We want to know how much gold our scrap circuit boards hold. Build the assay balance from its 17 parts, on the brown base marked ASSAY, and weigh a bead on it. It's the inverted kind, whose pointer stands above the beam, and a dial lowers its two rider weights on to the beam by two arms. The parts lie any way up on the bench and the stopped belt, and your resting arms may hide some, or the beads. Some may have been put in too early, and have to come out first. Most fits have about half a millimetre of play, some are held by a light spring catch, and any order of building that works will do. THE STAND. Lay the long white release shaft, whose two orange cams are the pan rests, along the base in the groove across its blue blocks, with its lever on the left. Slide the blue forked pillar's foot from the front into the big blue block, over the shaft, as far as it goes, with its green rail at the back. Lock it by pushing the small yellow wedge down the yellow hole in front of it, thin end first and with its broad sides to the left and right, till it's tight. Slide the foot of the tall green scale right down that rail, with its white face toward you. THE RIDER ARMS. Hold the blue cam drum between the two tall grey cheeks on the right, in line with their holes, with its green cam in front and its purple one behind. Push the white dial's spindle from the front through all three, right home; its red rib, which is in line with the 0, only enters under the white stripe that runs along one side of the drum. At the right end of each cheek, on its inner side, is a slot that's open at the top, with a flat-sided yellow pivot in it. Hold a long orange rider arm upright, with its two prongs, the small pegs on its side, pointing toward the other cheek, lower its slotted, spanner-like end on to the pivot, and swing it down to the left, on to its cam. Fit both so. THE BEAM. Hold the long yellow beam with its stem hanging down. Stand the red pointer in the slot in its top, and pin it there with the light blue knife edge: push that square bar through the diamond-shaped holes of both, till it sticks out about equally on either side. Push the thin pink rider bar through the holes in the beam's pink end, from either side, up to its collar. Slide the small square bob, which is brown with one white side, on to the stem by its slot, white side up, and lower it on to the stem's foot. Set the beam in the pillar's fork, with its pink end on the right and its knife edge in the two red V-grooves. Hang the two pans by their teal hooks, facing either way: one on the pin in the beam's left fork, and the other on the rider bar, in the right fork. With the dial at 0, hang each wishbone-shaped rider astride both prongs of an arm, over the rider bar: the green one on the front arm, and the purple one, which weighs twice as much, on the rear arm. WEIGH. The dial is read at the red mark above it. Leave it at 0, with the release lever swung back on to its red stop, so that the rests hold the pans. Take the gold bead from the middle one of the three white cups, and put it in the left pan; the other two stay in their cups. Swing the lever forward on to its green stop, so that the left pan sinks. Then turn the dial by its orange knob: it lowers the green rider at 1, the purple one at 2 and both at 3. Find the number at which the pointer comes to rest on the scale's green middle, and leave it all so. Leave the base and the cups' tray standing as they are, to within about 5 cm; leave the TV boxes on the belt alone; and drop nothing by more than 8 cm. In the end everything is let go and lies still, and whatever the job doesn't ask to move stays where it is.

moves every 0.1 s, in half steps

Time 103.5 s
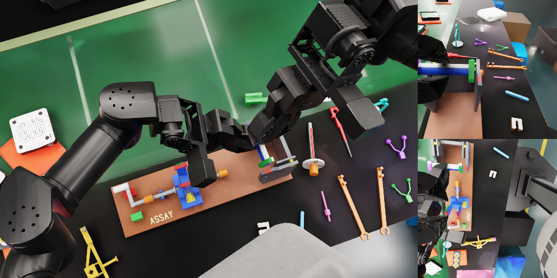C573 R524689305467588467417456466021e616646299 L530742320574568499434571477020e437673262

L502514494
L502512494
L502512494
L504512495
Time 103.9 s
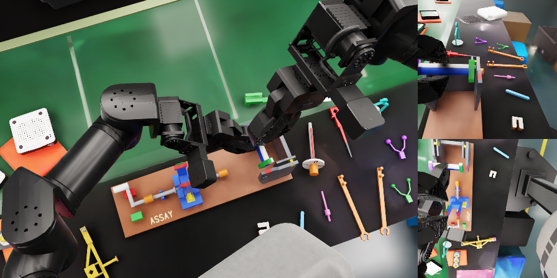C573 R524689305467588467417456466021e616646299 L530743320574568499434571477020e438674262

L504512495
L504512495
L502512494
L502512494
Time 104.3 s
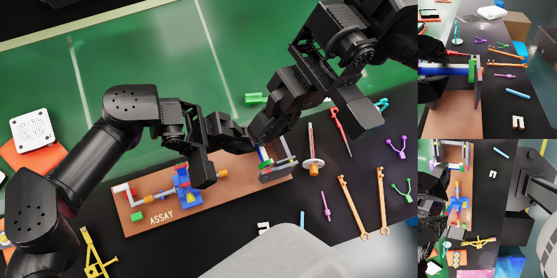C573 R524689305467588467417456466021e616646299 L530745320574568499434571477020e438674262

L502510494
L502510494
L502512494
L504512495
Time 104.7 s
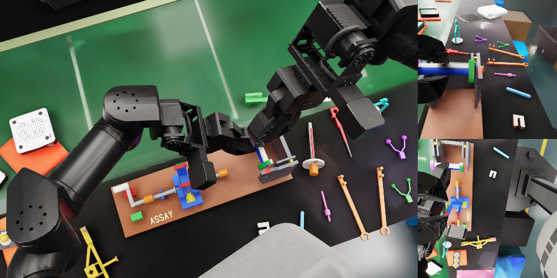C573 R524689305467588467417456466021e616646299 L530746320574568499434571477020e439675262

L504508495
L502504494
L502504494
L502504494
L501504496
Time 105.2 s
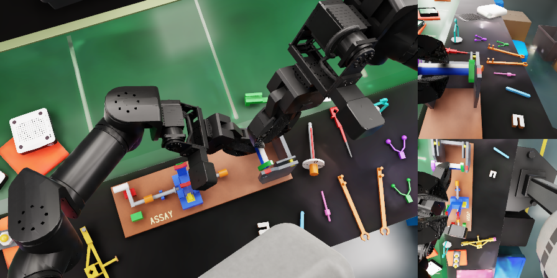C573 R524689305467588467417456466021e616646299 L531747320574568498434571476020e439675262

hold
hold
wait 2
L501500496
L502502494
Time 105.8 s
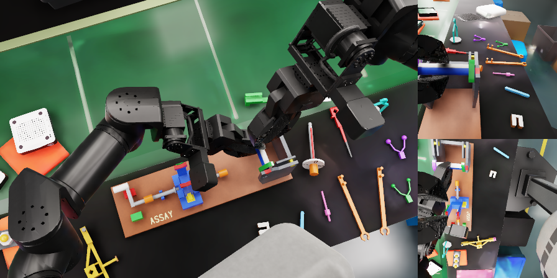C573 R524689305467588467417456466021e616646299 L531747319574567498434571477020e439675262

L499502496500502500490
L498504499
L500506500
L500506500
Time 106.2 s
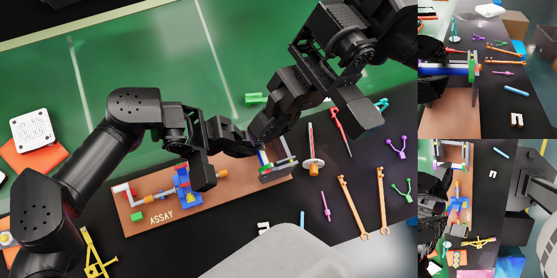C573 R524689305467588467417456466021e616646299 L531748319574567498434571477020e440676262

L500508500
L500508500
L501508498
L500508500
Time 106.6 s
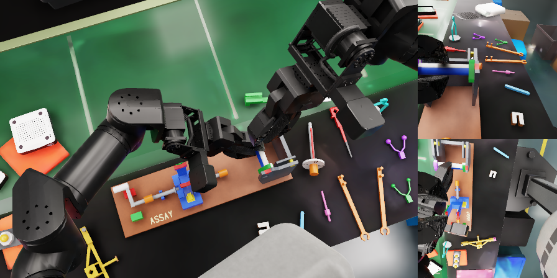C573 R524689305467588467417456466021e616646299 L531749319574567498434571477020e440676262

L500508500
L500508500
L500508500
L500508500
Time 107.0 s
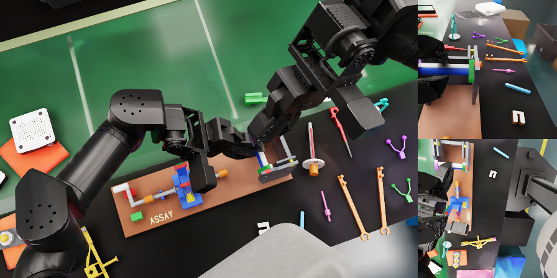C573 R524689305467588467417456466021e616646299 L531751319574567498434571477020e441677262

L500508500
L500508500
L501506498
L500506500
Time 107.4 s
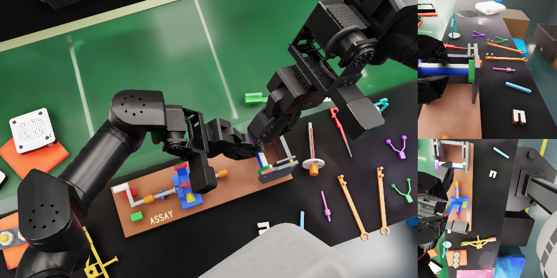C573 R524689305467588467417456466021e616646299 L531752319574567498434571477020e442677262

L500508500
L500508500
L500508500
L500508500
